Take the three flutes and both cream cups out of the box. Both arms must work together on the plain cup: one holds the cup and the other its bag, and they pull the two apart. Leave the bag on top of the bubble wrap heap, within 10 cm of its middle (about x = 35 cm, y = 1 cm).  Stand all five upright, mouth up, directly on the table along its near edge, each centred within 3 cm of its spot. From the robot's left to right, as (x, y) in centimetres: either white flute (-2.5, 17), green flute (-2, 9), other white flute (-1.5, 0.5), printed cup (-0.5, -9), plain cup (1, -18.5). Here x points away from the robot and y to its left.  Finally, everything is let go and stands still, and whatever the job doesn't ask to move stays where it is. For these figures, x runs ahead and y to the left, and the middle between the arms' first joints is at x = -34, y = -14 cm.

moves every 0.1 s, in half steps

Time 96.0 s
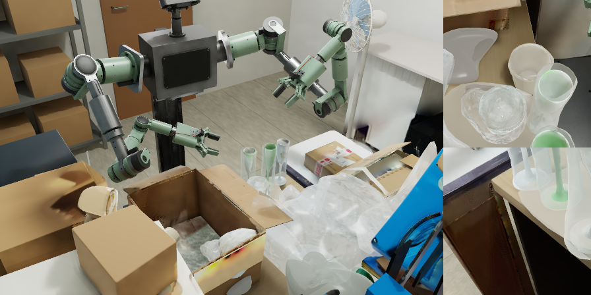C535 R501753616593536506498521402074e414724535 L553692595431566469459500591073e622710640

R526448510506474486500e535394431
R520450510506470490500e533374429
R510456506504468494500e529358432
R500464500504470500500e523348442
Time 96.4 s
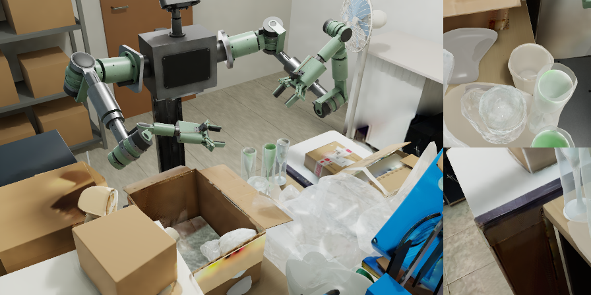C535 R504743618591530529521527406074e421697521 L553692595431566469459500591073e622710640

R490470490500470506500e515336452
R482476478498472512500e503324462
R475484462494478518500e490322476
R469488448492482524500e480320490
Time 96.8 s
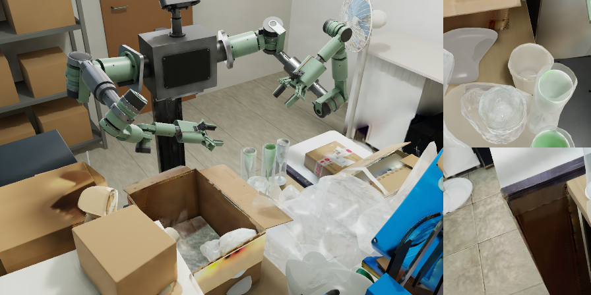C535 R499740613580541545534531411074e421660514 L553692595431566469459500591073e622710640

R465488433490488526500e468322504
R461488419486494528500e456332515
R457486407484502530500e446340527
R460478399484508528500e437354537
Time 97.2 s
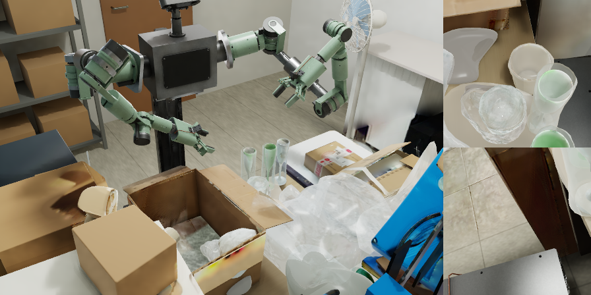C535 R490737596567561542528530409074e411626518 L553692595431566469459500591073e622710640

R458472395484514528500e431368543
R456468395484518524500e429382547
R460464399486522520500e429402549
R459462407486520518500e431418547
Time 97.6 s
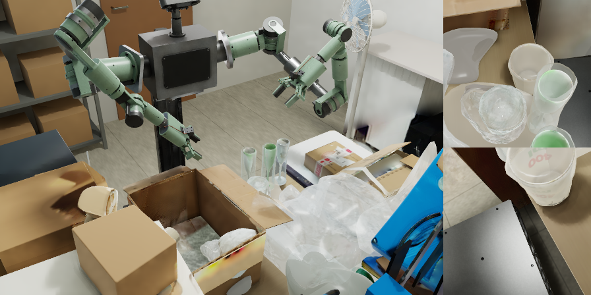C535 R480731574559577525509525404074e397602527 L553692595431566469459500591073e622710640

R463462417488522516500e435432545
R469464428488518510500e445446539
R473470446492516508500e452462529
R481478462494514506500e468472526
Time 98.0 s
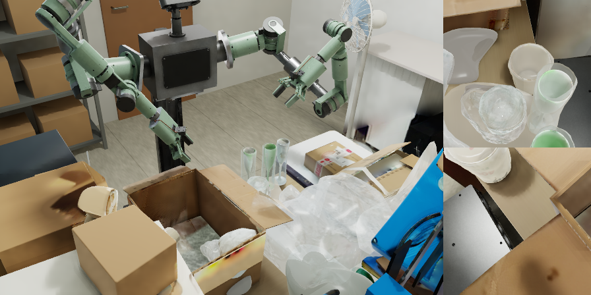C535 R473725560555583511493518402074e386592535 L553692595431566469459500591073e622710640

R488486478496508502500e482484514
R496494490e492496504
hold
hold
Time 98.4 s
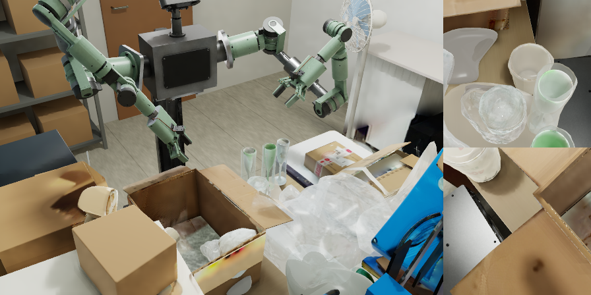C535 R473723558555583509492516402074e384590536 L553692595431566469459500591073e622710640

hold
hold
R502504494502504502500e500506494
R506518472504514508500e510514486
R509536444508526514500e528522480
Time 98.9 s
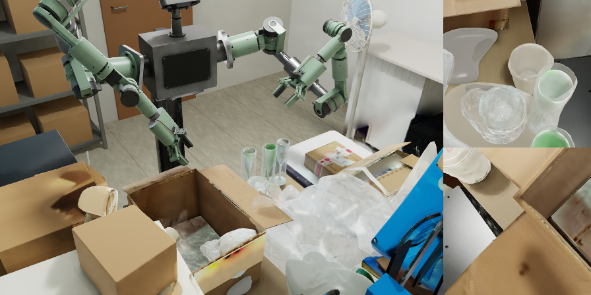C535 R474725553552585507483518403074e385592534 L553692595431566469459500591073e622710640

R509554424512538520500e542532473
R505570410516550528500e553544467
R500582402516556532500e561556463
R494590402517566534500e565568459
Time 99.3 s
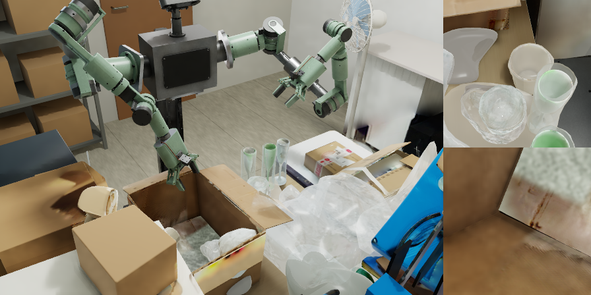C535 R474741532534594499442520421074e396602527 L553692595431566469459500591073e622710640

R483596408517572534500e565580459
R475598420517574536500e565588461
R467598435519576538500e561596465
R463592455519576536500e554600469
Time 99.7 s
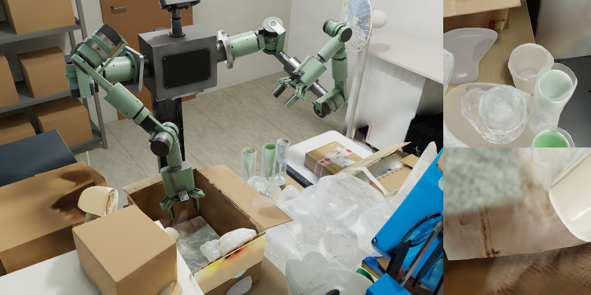C535 R469761515506600501405506470074e409621519 L553692595431566469459500591073e622710640

R458586471515572536500e548600475
R458578489513568534500e542600481
R462566501514560530500e534592485
R466556507512552528500e528584490
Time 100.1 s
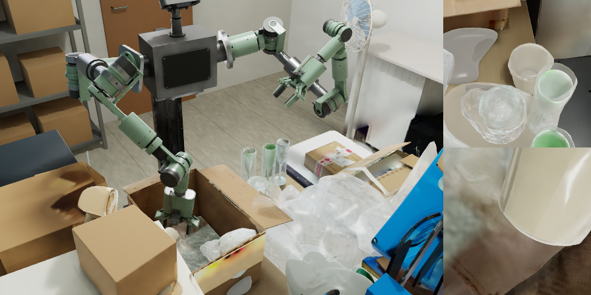C535 R460776513485598513403483519074e418640515 L553692595431566469459500591073e622710640

R472544512510544524500e520570494
R478530514508530518500e514550496
R486518508504516510500e506530498
R498506504500506504500e502510500
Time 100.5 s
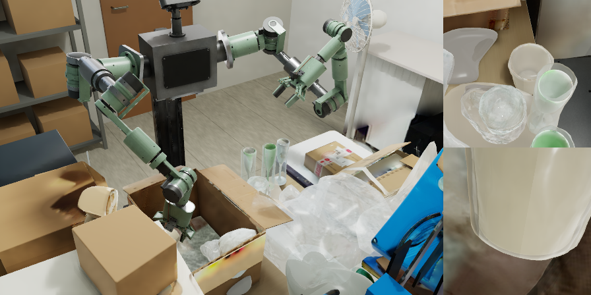C535 R456781515477595521412471537074e421650514 L553692595431566469459500591073e622710640

hold
hold
hold
hold
R494504502506512508500
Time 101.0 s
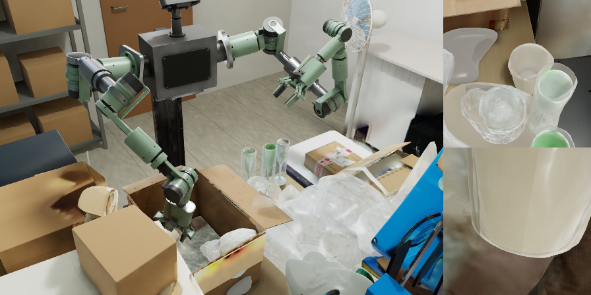C535 R456781515476595522413469539074e421652515 L553692595431566469459500591073e622710640

R488510504510522516500
R486518506508522516500
R488522510506518514500
R492514508504508508500
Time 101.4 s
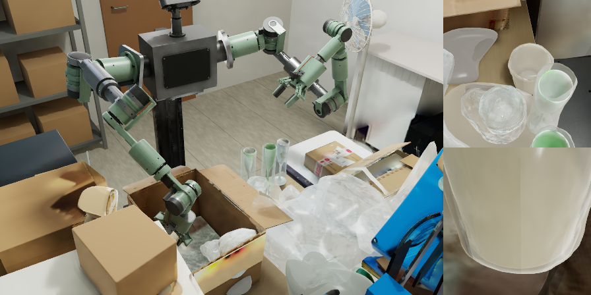C535 R454785516471591530423459548074e424661515 L553692595431566469459500591073e622710640

R494516506
R492522508
R492524510
R494520508e490516494
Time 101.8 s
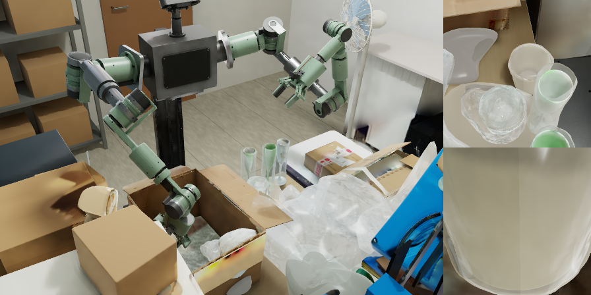C535 R453789518470590531423458548074e424664515 L553692595431566469459500591073e622710640

R492522506e490518494
R492524506
R492524508
R492522508
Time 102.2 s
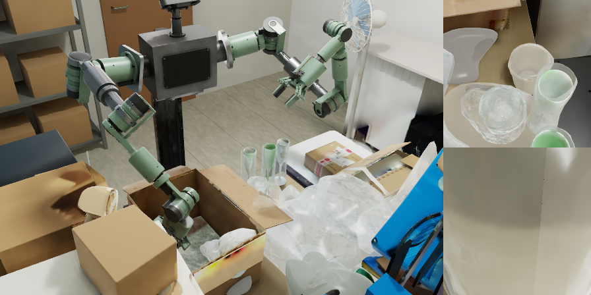C535 R451794519470590531423458549077e423667515 L553692595431566469459500591073e622710640

R496512504
hold
R500500500500500500460
R500500500500500500460
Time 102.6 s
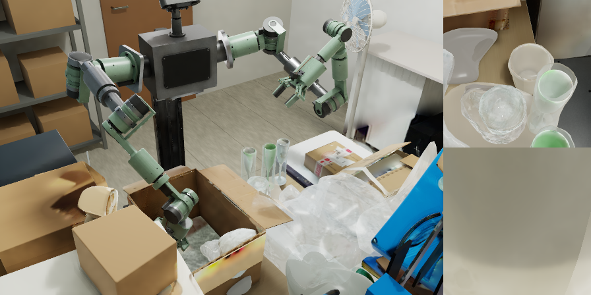C535 R451795520470590531423458548074e423668515 L553692595431566469459500591073e622710640

R500500500500500500460
R500500500500500500460
R500500500500500500460
R510460498500492500490
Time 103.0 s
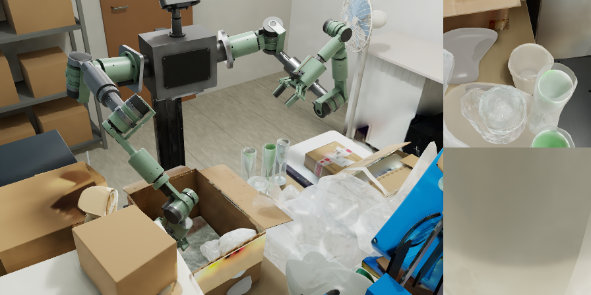C535 R450793520469590531423457547073e423667515 L553692595431566469459500591073e622710640

R522418496500484500490
R516444496500490500490
R506486498
hold
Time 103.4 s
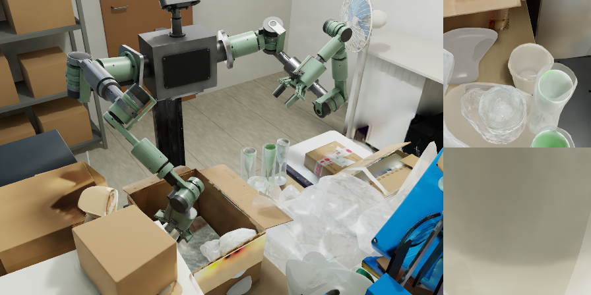C535 R454784519468590529420458543073e425660516 L553692595431566469459500591073e622710640

hold
R512456492500486500490
R524412484500472500490
R532398478498468498490
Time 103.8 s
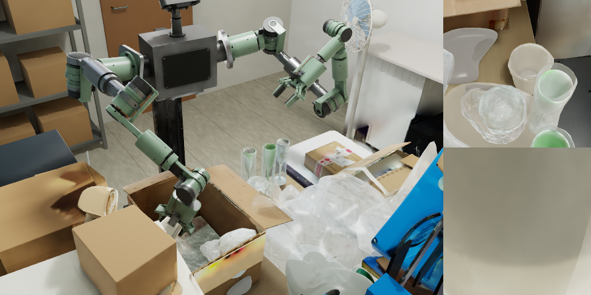C535 R456773517464590525415457531073e427654518 L553692595431566469459500591073e622710640

R530398480498466500490
R534412483498466498490
R538424487498466496490
R532446490494468494490
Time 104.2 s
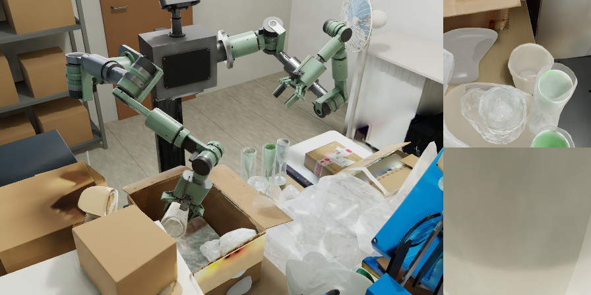C535 R463756514461591514409460509073e432643524 L553692595431566469459500591073e622710640

R524468494492468492490
R524474494494466490490
R524474494494466490490
R526476494492466490490
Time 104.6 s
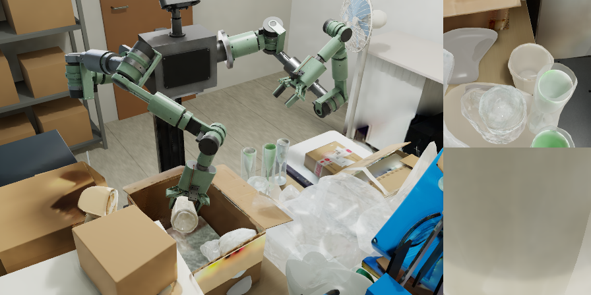C535 R468750513466594500407466486073e432633527 L553692595431566469459500591073e622710640

R528478496492466490490
R528478498492468490490
R528476496492468488490
R528476494494466488490
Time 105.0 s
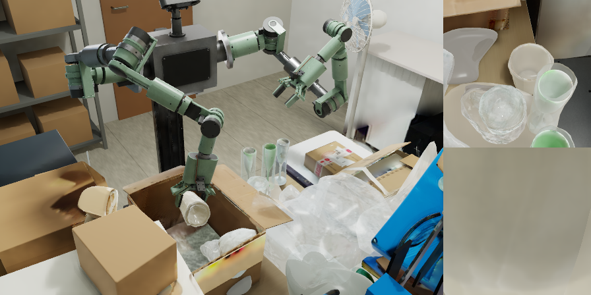C535 R474746512476596487411472464073e430624530 L553692595431566469459500591073e622710640

R526476494494466490490
R528476496492468490490
R528478496492468490490
R528478494492466490490
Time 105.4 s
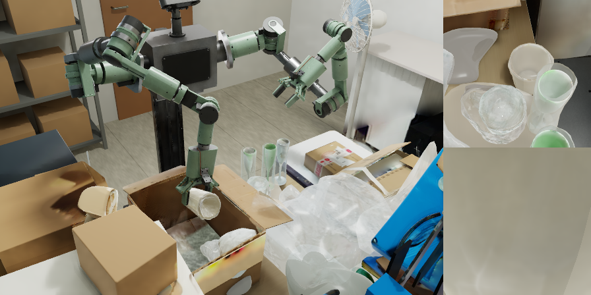C535 R480741511488597477421476443073e426617532 L553692595431566469459500591073e622710640

R528478496494466490490
R528476496494466490490
R528476498492468490490
R528478498492468488490
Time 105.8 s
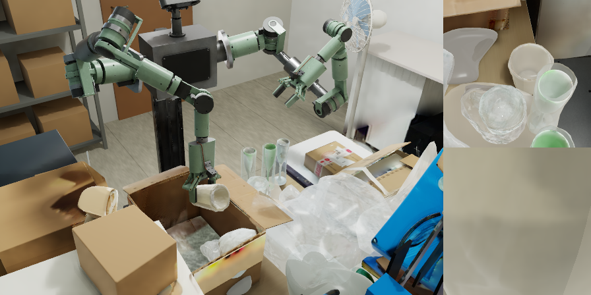C535 R486736511502596471436479426072e421612532 L553692595431566469459500591073e622710640

R528476496494466488490
R526476496494466490490
R528478496492468490490
R528478496492468490490
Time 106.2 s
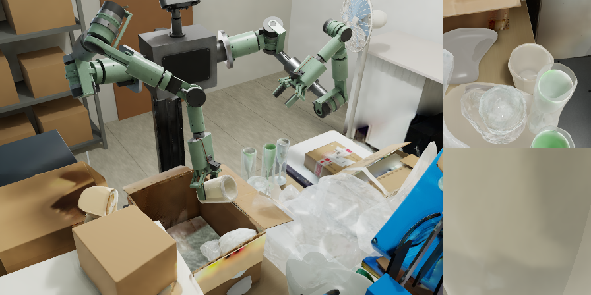C535 R492732510517593469456479413072e415608531 L553692595431566469459500591073e622710640

R528476496494468490490
R528476496494468488490
R528478496494466488490
R528478496494466490490
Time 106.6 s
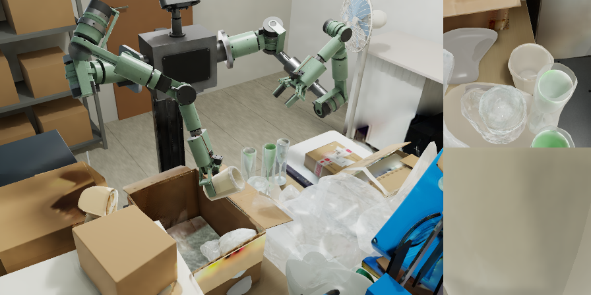C535 R498726510533590471479477405072e407607527 L553692595431566469459500591073e622710640

R526478498494468490490
R526478498494468490490
R526478496494468490490
R526478496494470488490
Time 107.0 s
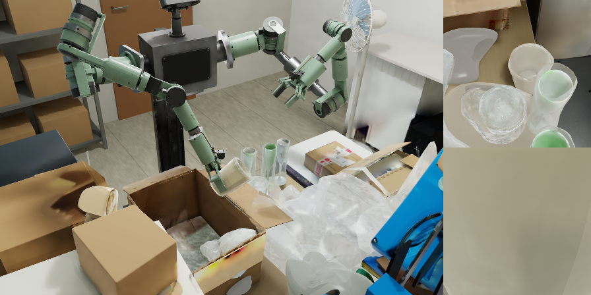C535 R505721509547585477502473404072e399610522 L553692595431566469459500591073e622710640

R526478496494470488490
R526478496494468490490
R526480498494468490490
R526478496494468490490
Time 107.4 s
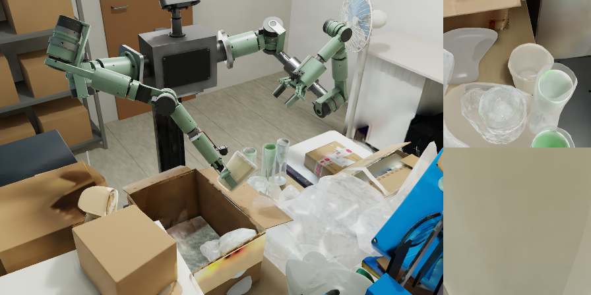C535 R511716509558580486525466409072e391617516 L553692595431566469459500591073e622710640

R526478498496470490490
R526480498496470488490
R524480498496468490490
R524480498496468490490
